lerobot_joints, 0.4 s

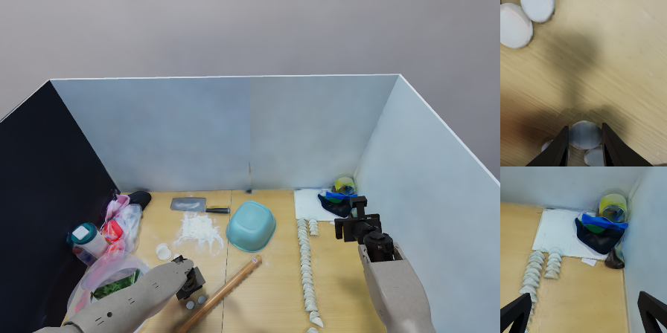R joints 6 -8 1 98 1 -41 0, 594 -277 290, 78 -7 -62, 3 -99 14, 89. L joints 24 39 -67 -67 120 15 -47, 458 283 31, 8 5 -100, 56 -83 0, 27. Torso joints -37. Base. Camera 157 61 1020, 68 0 -73, 0 -100 0
{"right_j1.pos": 6.0, "right_j2.pos": -8.1, "right_j3.pos": 0.7, "right_j4.pos": 98.0, "right_j5.pos": 0.5, "right_j6.pos": -40.7, "right_j7.pos": -0.1, "right_grip.pos": 99, "left_j1.pos": 23.5, "left_j2.pos": 39.1, "left_j3.pos": -66.6, "left_j4.pos": -67.0, "left_j5.pos": 119.8, "left_j6.pos": 15.3, "left_j7.pos": -47.4, "left_grip.pos": 29, "t1.pos": -36.6, "forward.pos": 0.0, "left.pos": 0.0, "turn_left.pos": 0.0}

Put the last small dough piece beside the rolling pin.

{"right_j1.pos": 6.0, "right_j2.pos": -8.1, "right_j3.pos": 0.7, "right_j4.pos": 98.0, "right_j5.pos": 0.5, "right_j6.pos": -40.7, "right_j7.pos": -0.1, "right_grip.pos": 99, "left_j1.pos": 22.6, "left_j2.pos": 39.2, "left_j3.pos": -66.6, "left_j4.pos": -67.2, "left_j5.pos": 119.9, "left_j6.pos": 14.5, "left_j7.pos": -47.3, "left_grip.pos": 27, "t1.pos": -36.6, "forward.pos": 0.0, "left.pos": 0.0, "turn_left.pos": 0.0}
